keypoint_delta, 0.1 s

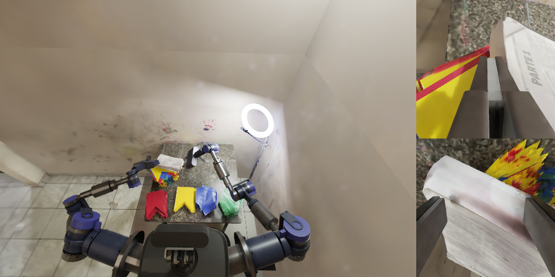R -172 1187 704, -57 81 11, -7 9 -99, 51. L -403 1167 716, 19 68 71, 97 -23 -4, 0. Camera 1356, 1 78 63, 100 -2 0

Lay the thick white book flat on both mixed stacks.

R498502500500501495499499504 L503503499502500500502501500
